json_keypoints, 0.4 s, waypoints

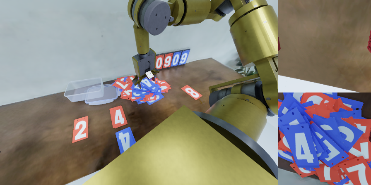R 354 -304 176, 7 -20 -98, 11 97 -19, 83. L 439 437 105, 0 0 -100, -1 -100 0, 83. Base. Head -35 48. Camera 51 -34 557, 54 -38 -75, -59 -81 0
{"right": {"points": [344.9, -280.1, 293.2, 347.9, -354.6, 186.0, 359.4, -254.2, 166.1]}, "left": {"points": [438.8, 437.2, 225.0, 438.5, 385.9, 104.9, 439.0, 488.9, 105.0]}, "base": [0.0, 0.0, 0.000], "head": [-0.611, 0.835]}

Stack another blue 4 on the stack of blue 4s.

{"right": {"points": [444.3, -369.0, 195.4, 446.1, -423.4, 76.7, 440.8, -320.6, 74.2]}, "base": [0.0, -0.1, 0.000]}
